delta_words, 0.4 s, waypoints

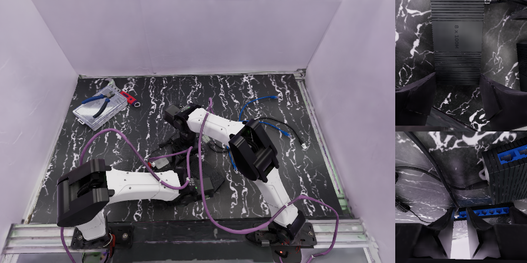R -82 813 381, -12 98 -14, 50 -7 -86, 20. L -96 815 255, -35 81 47, 81 1 58, 65. Camera 843, 0 84 53, 100 0 0

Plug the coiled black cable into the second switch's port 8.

R right 73 up 46 near 2 tipaway 4 ccw 28 tipleft 2 open 1 L right 1 down 2 near 1 tipaway 0 close 25
